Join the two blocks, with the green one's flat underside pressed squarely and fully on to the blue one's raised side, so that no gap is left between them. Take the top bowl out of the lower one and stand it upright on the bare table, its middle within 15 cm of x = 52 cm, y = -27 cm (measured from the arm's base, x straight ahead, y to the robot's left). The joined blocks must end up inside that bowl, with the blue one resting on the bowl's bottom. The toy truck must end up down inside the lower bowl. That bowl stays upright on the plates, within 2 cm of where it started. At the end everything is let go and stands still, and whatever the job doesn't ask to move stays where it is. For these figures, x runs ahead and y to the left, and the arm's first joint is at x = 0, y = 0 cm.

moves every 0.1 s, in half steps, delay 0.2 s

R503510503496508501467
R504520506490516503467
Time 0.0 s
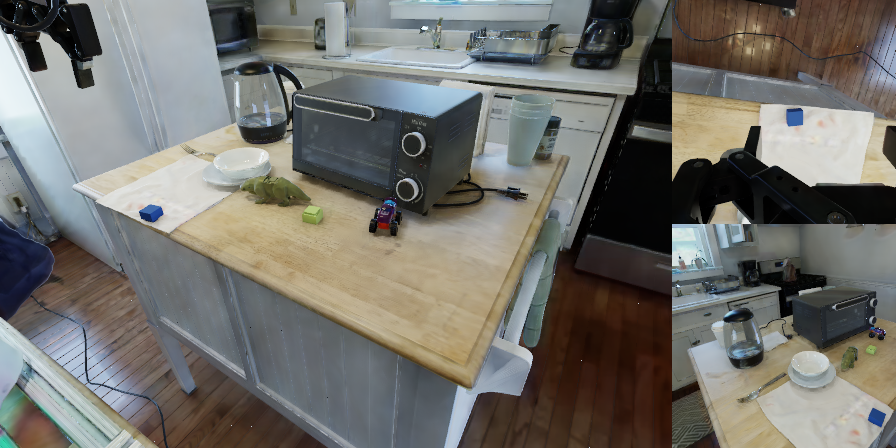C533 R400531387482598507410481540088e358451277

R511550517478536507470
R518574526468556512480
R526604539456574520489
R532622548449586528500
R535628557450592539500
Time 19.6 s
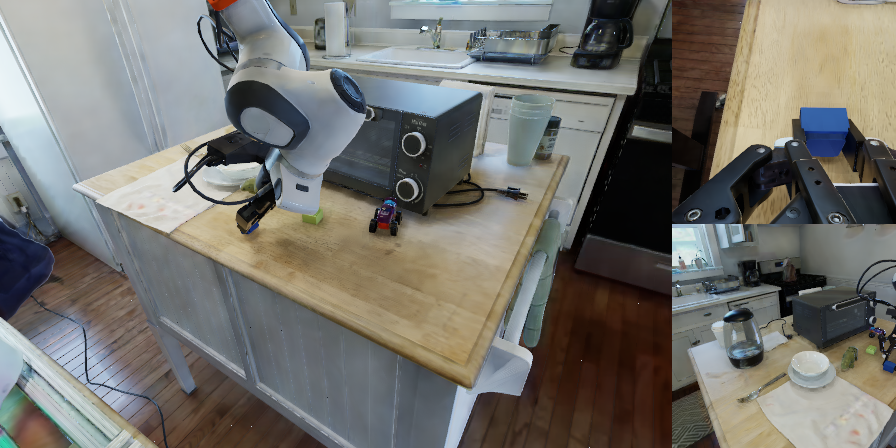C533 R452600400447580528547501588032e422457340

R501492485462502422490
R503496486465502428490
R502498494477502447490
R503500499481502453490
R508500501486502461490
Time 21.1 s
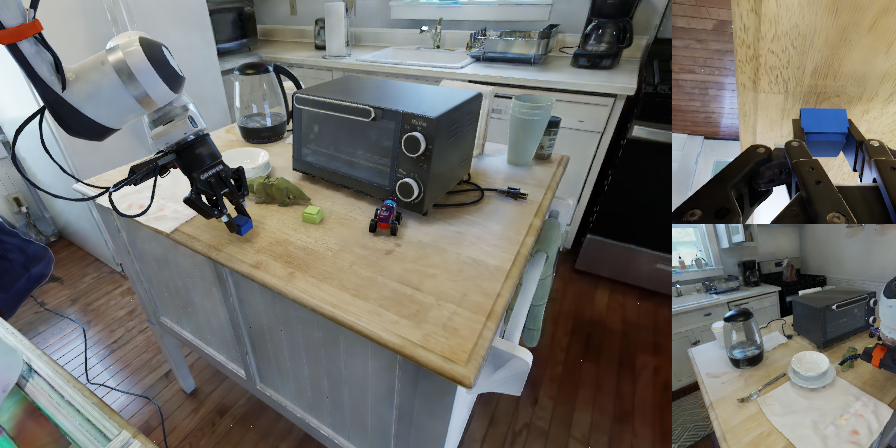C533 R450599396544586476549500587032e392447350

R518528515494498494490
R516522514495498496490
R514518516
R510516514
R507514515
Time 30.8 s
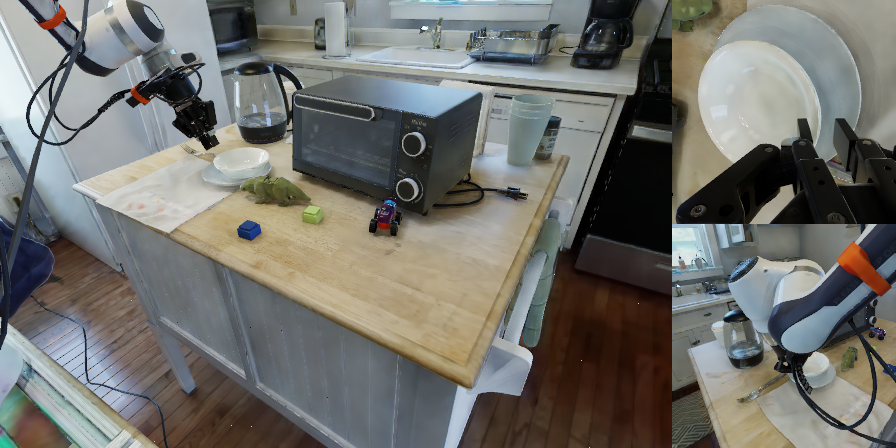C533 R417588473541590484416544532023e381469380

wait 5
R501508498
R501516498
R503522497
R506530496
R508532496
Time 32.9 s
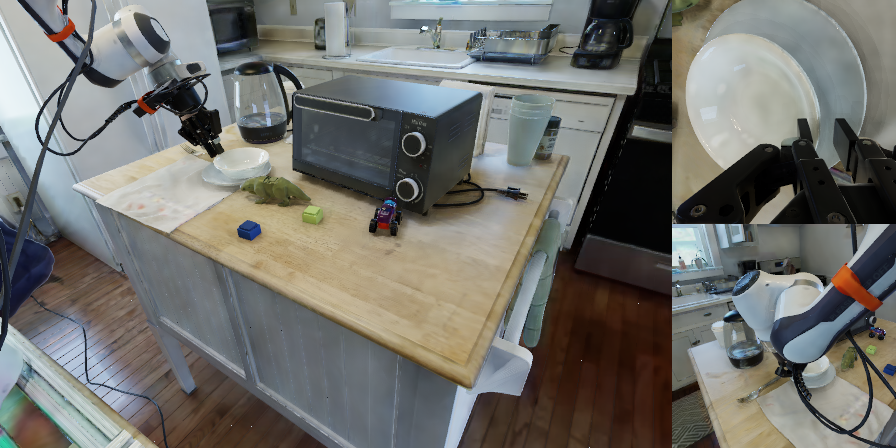C533 R419594473541590484416544532023e381472382

hold
hold
hold
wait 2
R498498499500500500476
R498498499500500500476
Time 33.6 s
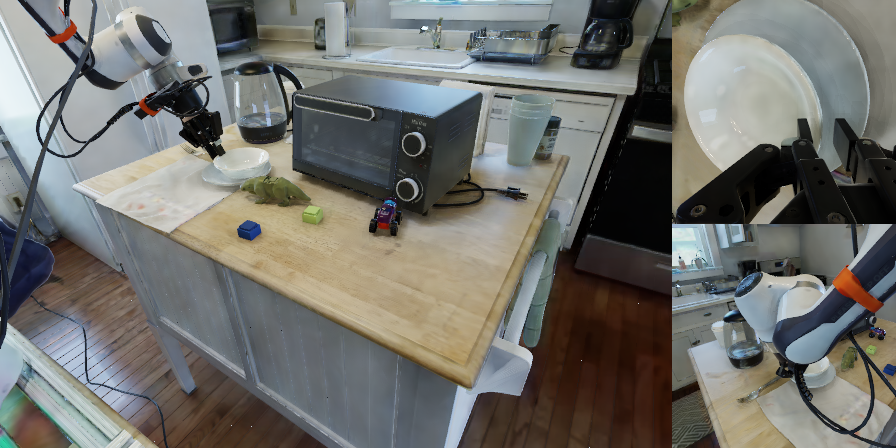C533 R420594473541590485416544532023e382472382

R501498498498500499480
R501498498498500499490
hold
hold
hold
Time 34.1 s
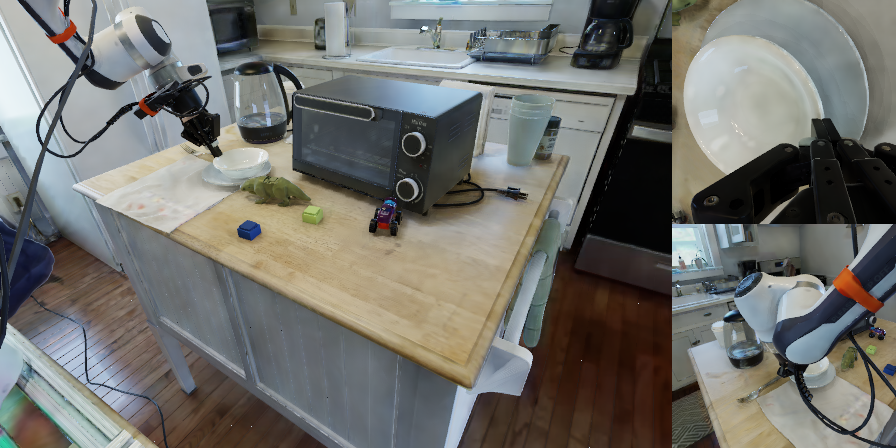C533 R420594473541590485416544532003e382472382

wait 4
R500488500
R500478500
R500458500
R502440501
R502434501
R502434501
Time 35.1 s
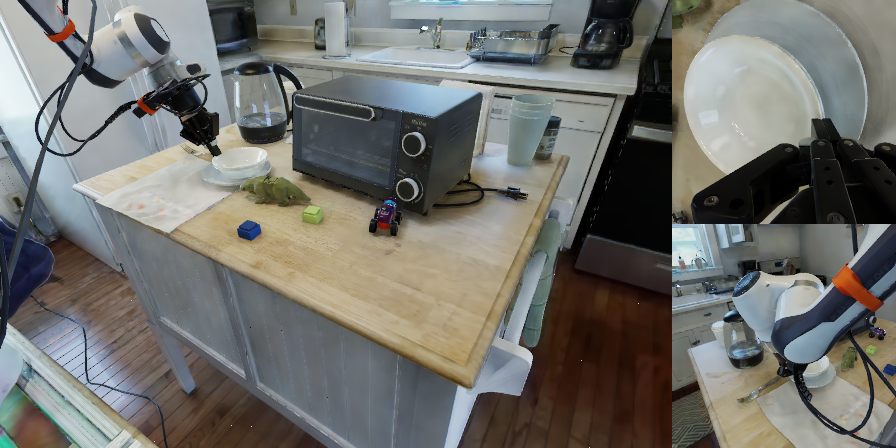C533 R419593473541590484416545532003e381471382

R501446498
R501460498
R501472496
R499480496
R499484496
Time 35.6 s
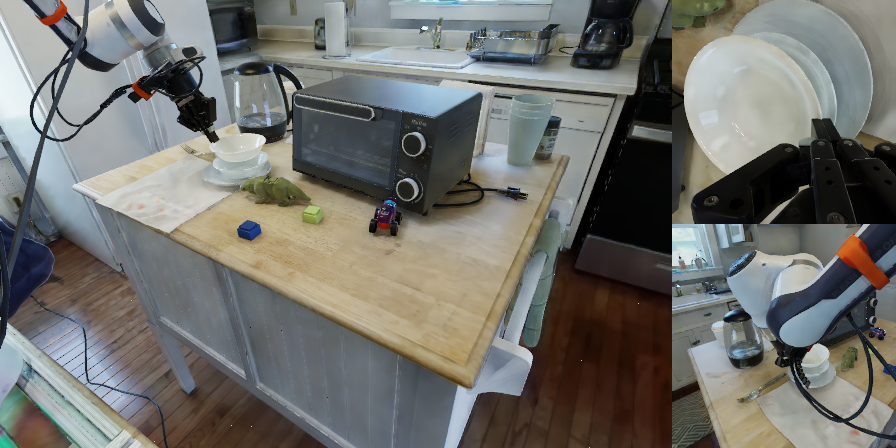C533 R420584473542589484417545533003e381468379

R499486497
R499486497
R499486497
R499486497
R499490497
R499496496
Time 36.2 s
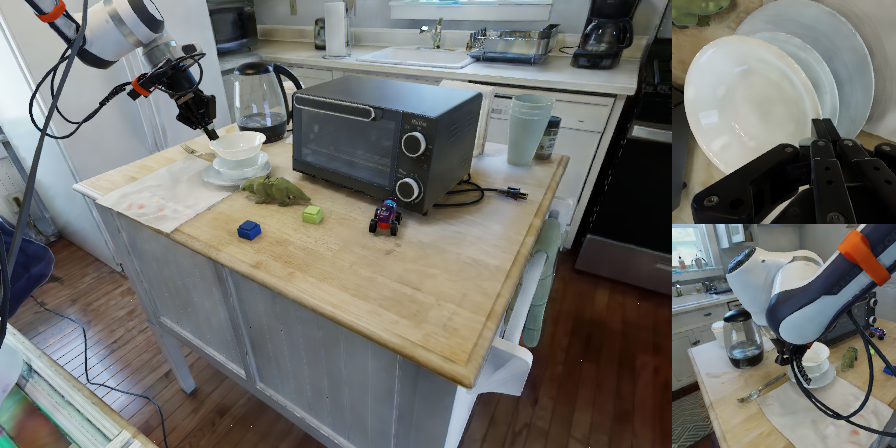C533 R420583473542589484417545532003e381467379

R499500496
R501504496
R501504496
R503504497
hold
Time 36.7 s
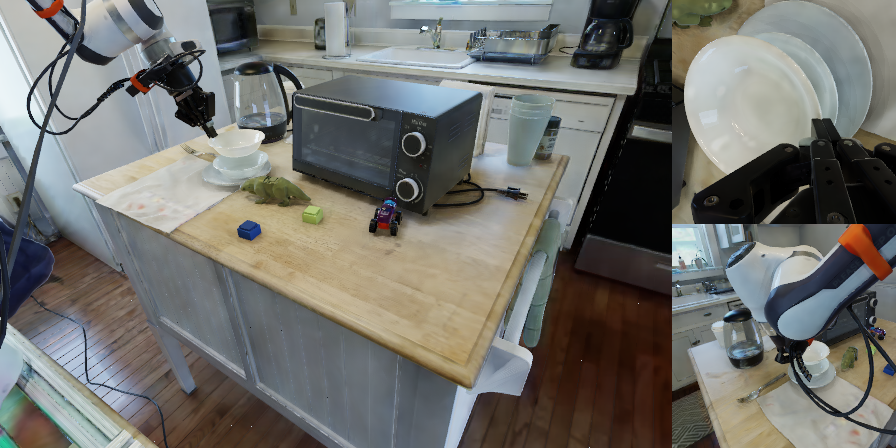C533 R419582473541590484416544531003e381467378

hold
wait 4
R499486504
R499472504
R509458488502504501497
R518448473502508501497
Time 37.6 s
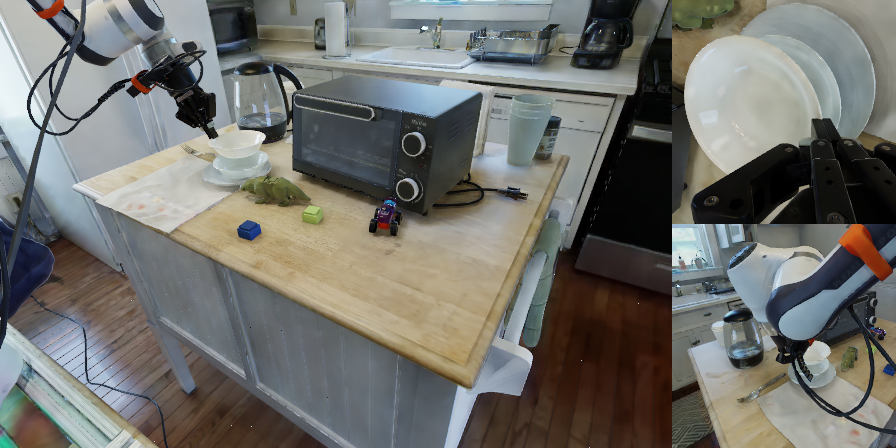C533 R420582473541590484416544531003e381466377

R544456431500516500497
R566466394498524499497
R584478362498532499497
R592486346498536499497
R593492342500540500497
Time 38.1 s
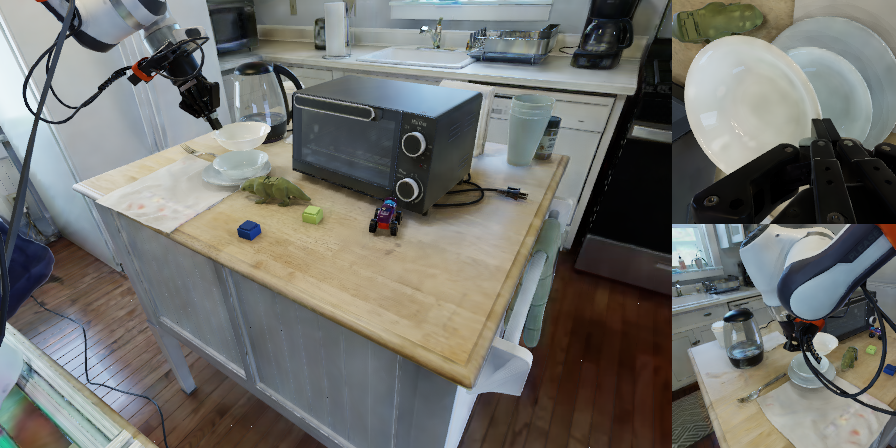C533 R427575465540590482418544537003e383461372

R591494344504540499497
R589494349506540500497
R588494351506538500497
R587492353505538498497
R588490355505538498497
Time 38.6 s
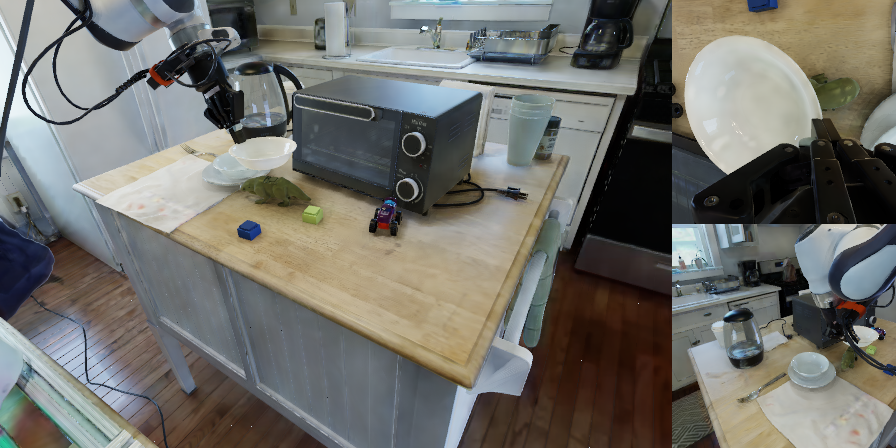C533 R447573436534589471429545554003e388452360

R589490360506538496497
R589490364506538496497
R583502377506534496497
R578512390504532495497
R562538418502524494497
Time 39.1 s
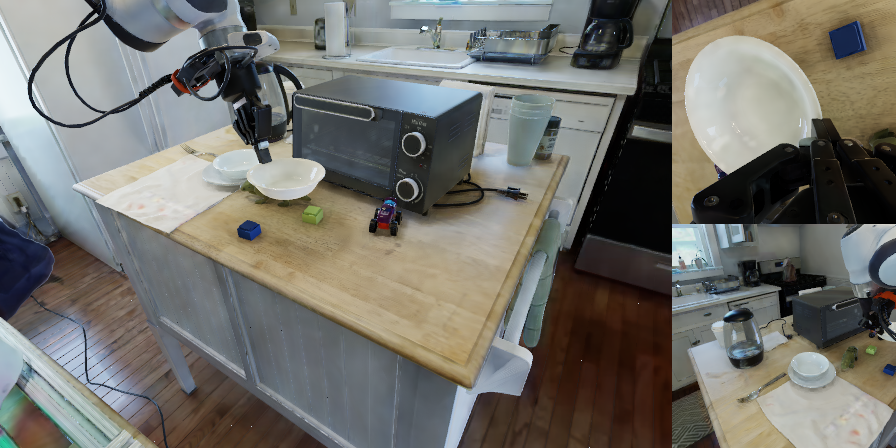C533 R465573408525590464443544570003e393447349

R549560441503518492497
R529584472501512492497
R522602493501508492497
R518596504498504493497
R518584509498502493497
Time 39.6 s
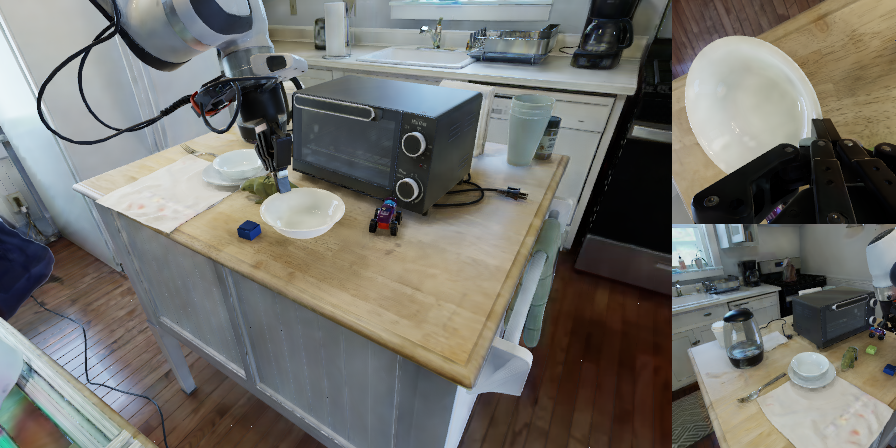C533 R473581392520591463453542577003e397447347

R519562511498502493497
R521546512498502493497
R521530512498502493497
R523522513500502494497
R522514514500502494497
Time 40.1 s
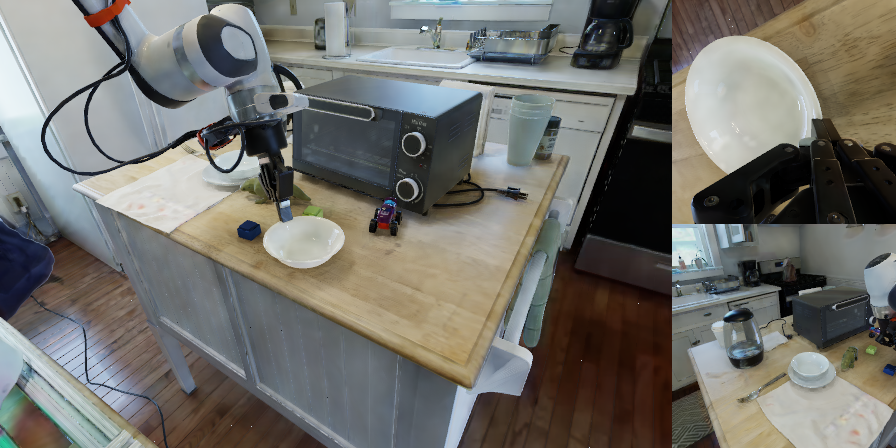C533 R473594391520590462453543577003e399452355

R522510514500504494497
R521508514500504494497
R521508514498502495497
R521508514498502495497
R521508514
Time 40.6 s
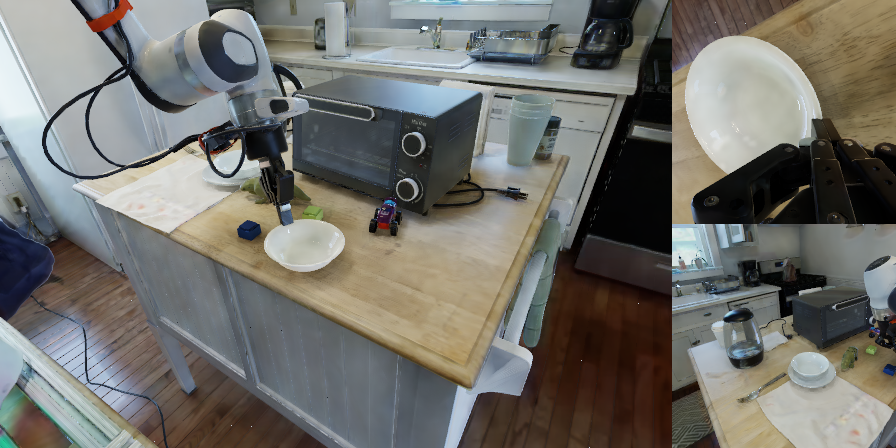C533 R473595391521590463453543577003e400453356

R519508511
R514506507
R508502503
hold
R499496497
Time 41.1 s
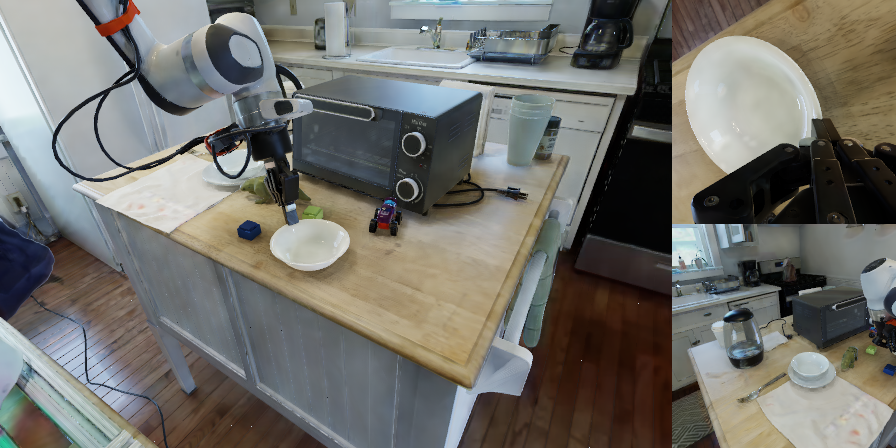C533 R475596393522590462455544578003e401454358

R498494495
R498494495
R498494495
R497494497
R496494499
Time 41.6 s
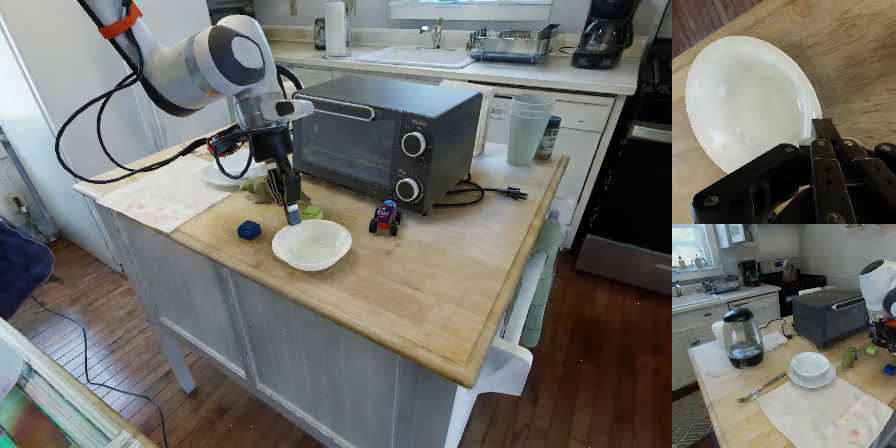C533 R476597393522590462455544577003e401455358

R496494499
R496496499
R496496499
R496496499502500501540
R496496499502500501540
R496498499502500501540
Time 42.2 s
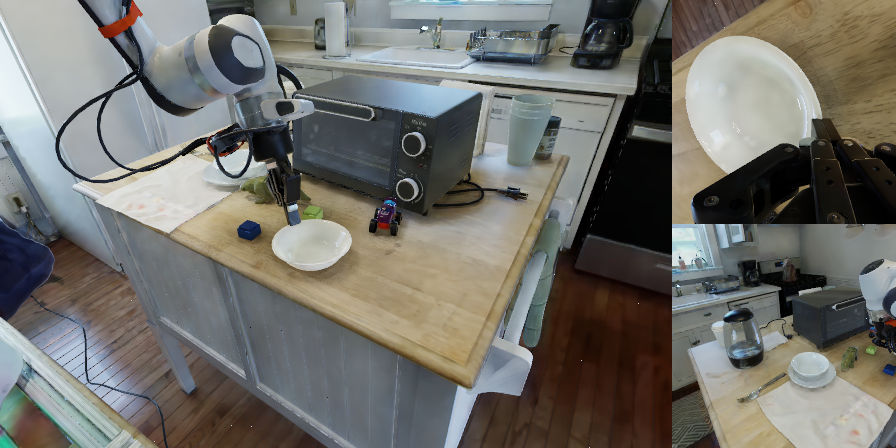C533 R476596393522589461455545577004e401455358

R495502496500500500536
R495504496500500500527
R495506496500500500518
R496504499500500500509
hold
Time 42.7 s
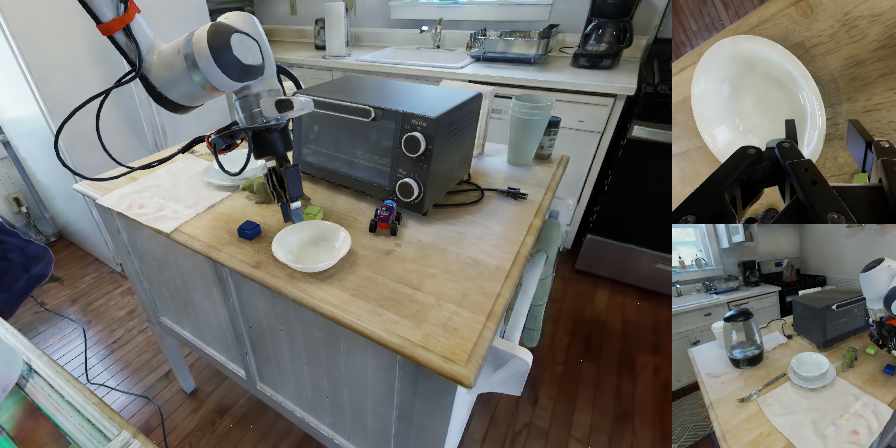C533 R476595393522590462455544578046e401454358

hold
R501500504
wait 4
R501488504
R500476506
R497438509
R493406512
R495378519503508503500
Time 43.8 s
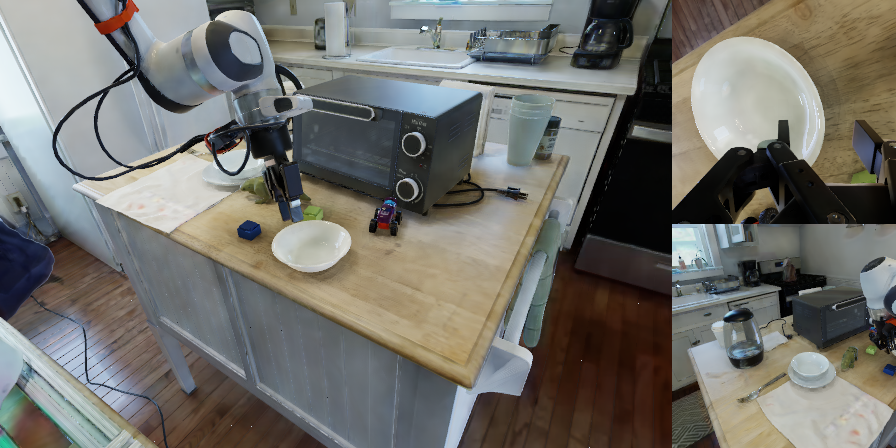C533 R475594394523590462455544578051e401453356

R499362527506516506500
R509380535514528509500
R512404543519538513500
R520458545526552516500
R528502546531564515500
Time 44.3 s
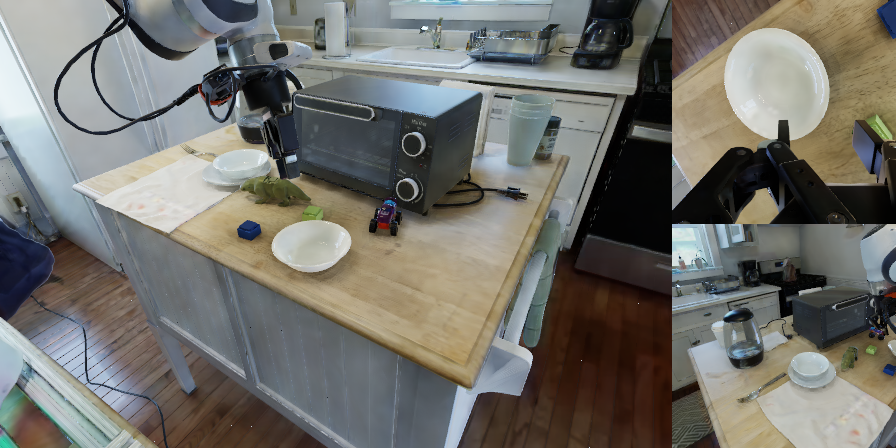C533 R476573398519592465464540584051e397447347

R533554544536576513500
R536592543537582509500
R536610541535576504500
R534614536530568500500
R527598527522552497500
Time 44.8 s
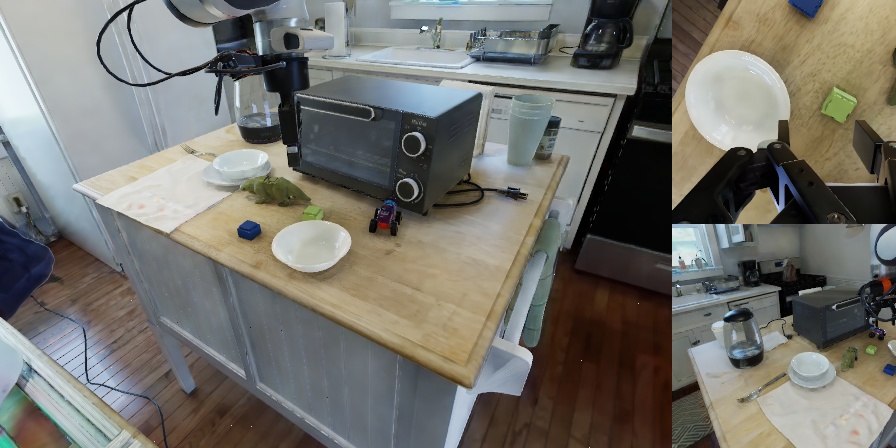C533 R478573406501599484501516599051e400448347

R518578521518542498500
R512556519513530498500
R510540514511522498500
R509528512509516499500
R508524507506512500500
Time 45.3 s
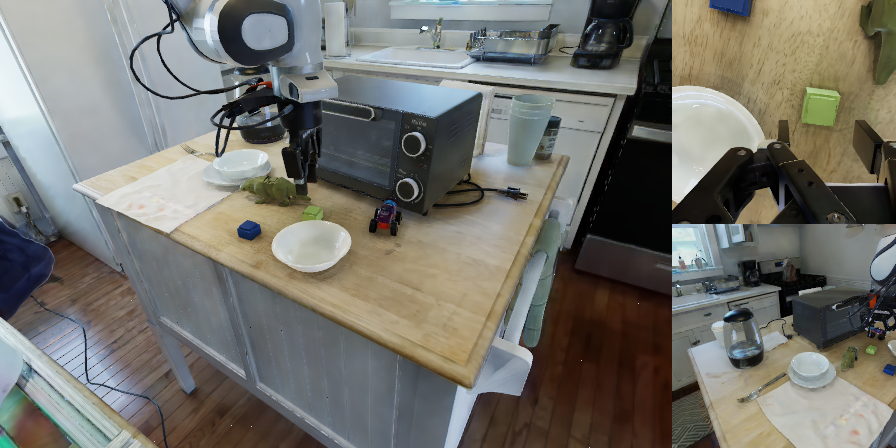C533 R482587410500600496529504595051e404453354

R509520505506508502500
R509518503504506501500
R509518503
R508518503
R507518505
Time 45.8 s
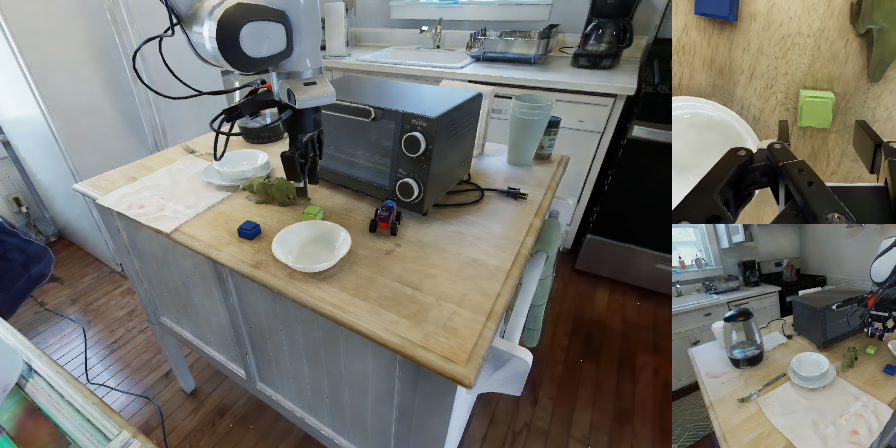C533 R482588410501600499534501594051e405453354

R508516503
R508512503
R505506504
R505500504
R504496506
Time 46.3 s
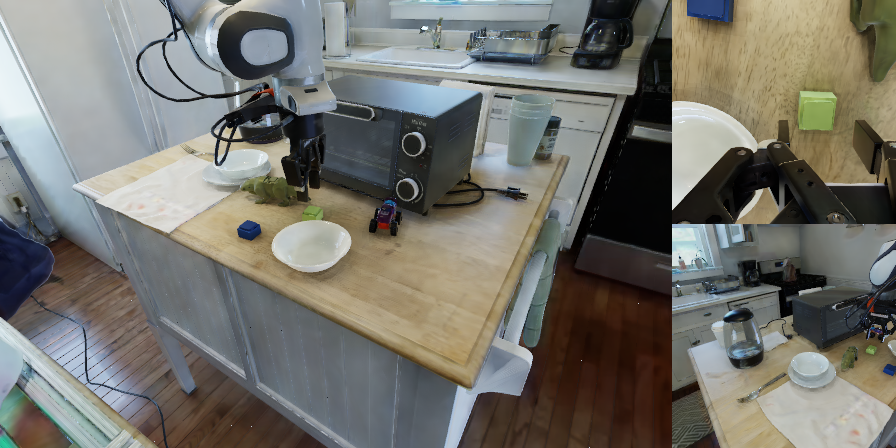C533 R482591410500600499536500593051e406454355

R503496503
hold
hold
hold
hold
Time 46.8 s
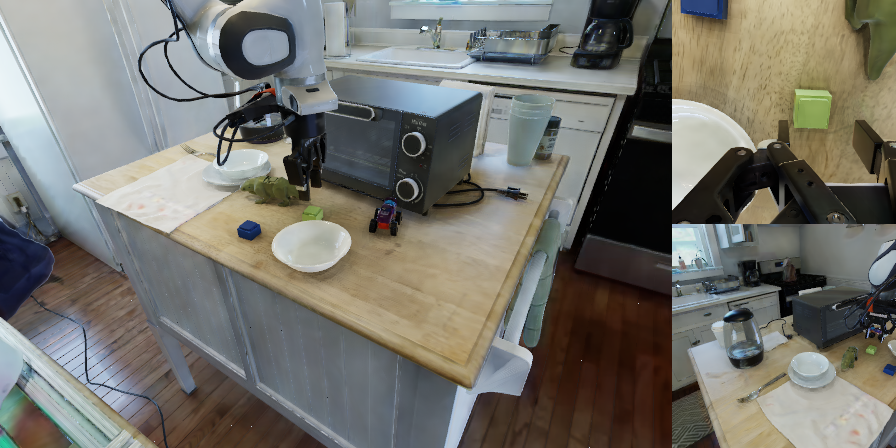C533 R483591411501600500536500593051e406455355

R498510499
R498520499499502502500
R498542499500504500500
R502560501500506500500
R504562501501506498500
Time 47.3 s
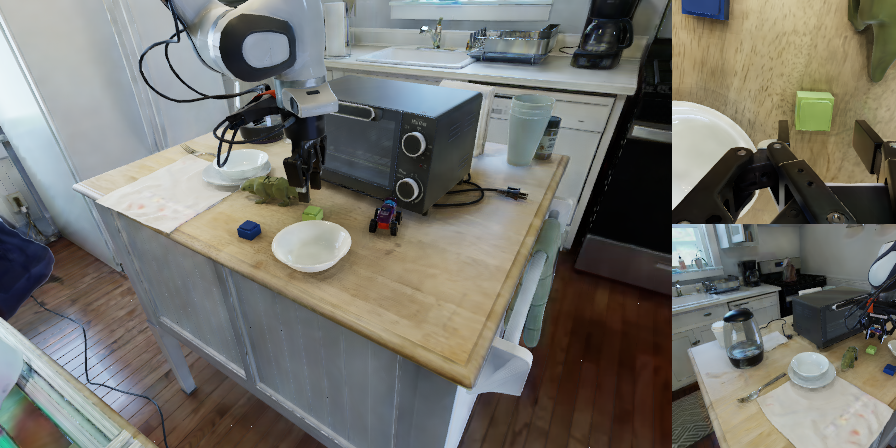C533 R482592411500600500536500593051e406455356

R506558502501506498500
R507542505
R507528505
R507516505501502498500
R507508505
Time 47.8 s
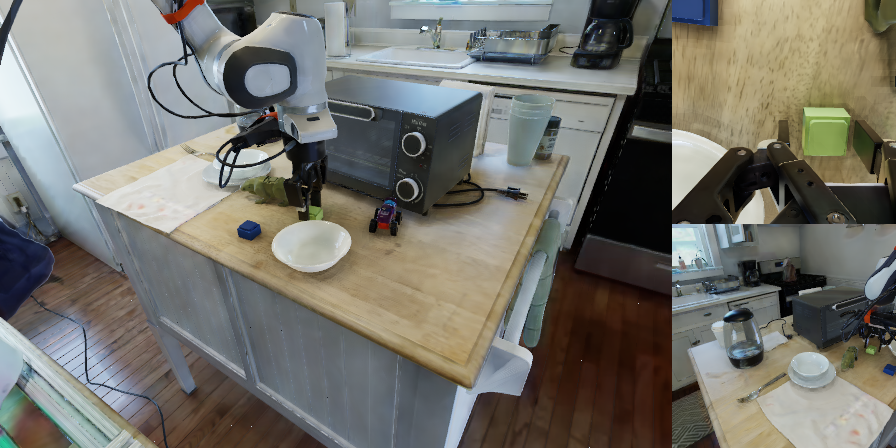C533 R482602410499600499539501592051e409460360

R505504504
R505502504
R503500503
R503500503
R503500503
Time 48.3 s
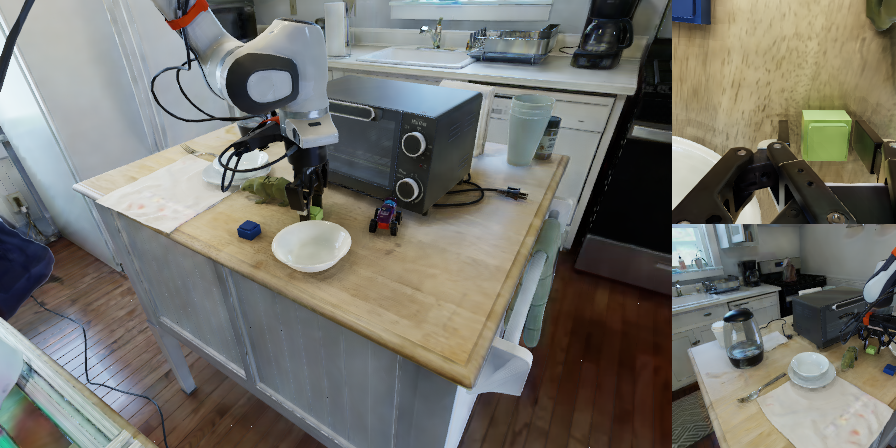C533 R482604411499600499539501592051e410461361

hold
hold
hold
hold
hold
R498500499500502500460
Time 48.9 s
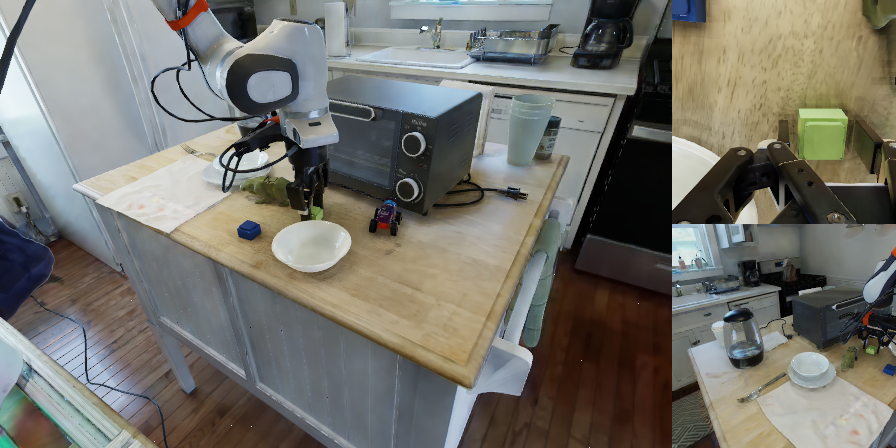C533 R483604411500600500539500592051e410461362

R498500499500502500460
R498500499500502500460
R499500497500502500462
R499500497500502500468
R499500497500502500468
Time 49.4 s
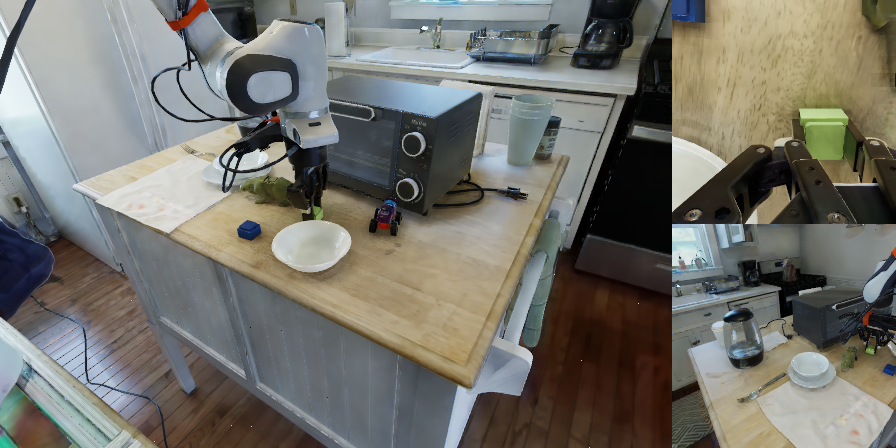C533 R483604411500600500540500592032e410461362

R499500497500502500468
hold
hold
hold
hold
R498486499
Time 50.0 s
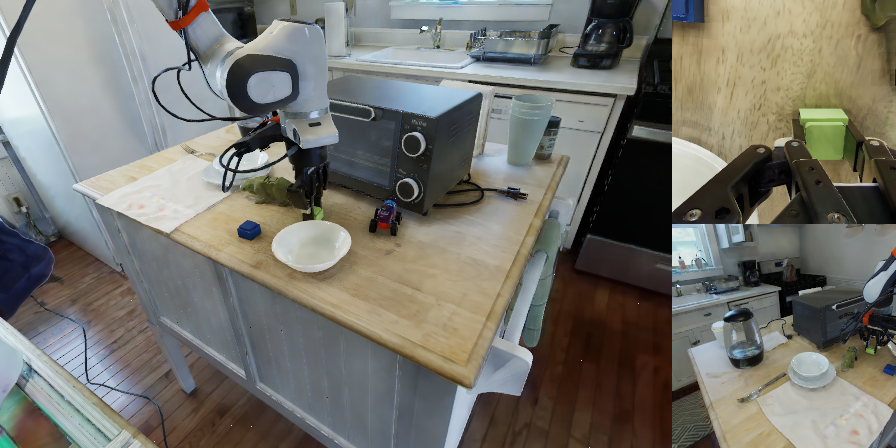C533 R483604411500600500541500591032e410460361

R498474499
R494442498
R489410496
R462394482
R433392467497502501490
R391416450497506503490
R359440436497508503490
R354468432497506503490
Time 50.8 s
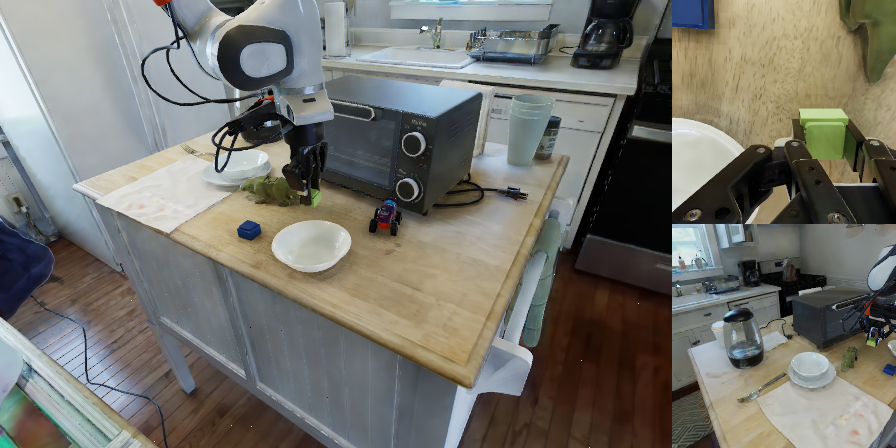C533 R481593411501600502542498591032e406455355

R364484436497506501490
R394496447
R420502456500504500490
R446500468
R464498476
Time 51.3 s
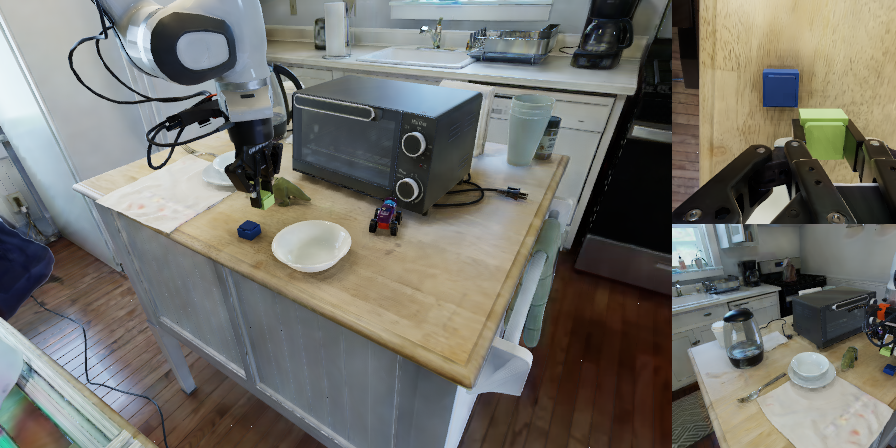C533 R459590402499600500547501588032e396446344

R478494486
R484490490
R489488494
R491486495
R493486495
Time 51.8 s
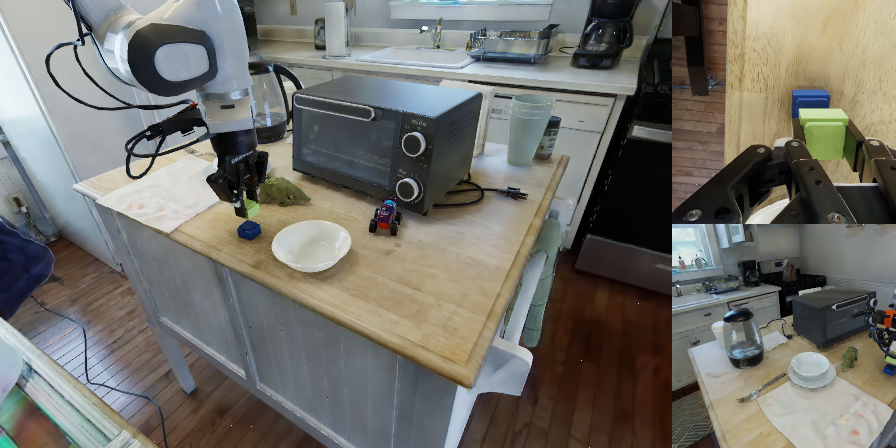C533 R453592399499600500548501588032e395445342

R495486496
R495486496
R495486496
R494486498
R496490499
R497494497
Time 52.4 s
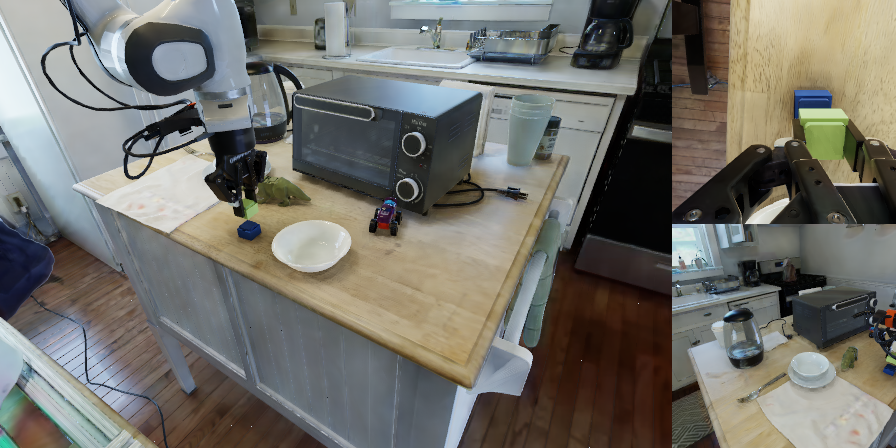C533 R453592399500600500548500588032e394444341

hold
hold
hold
hold
hold
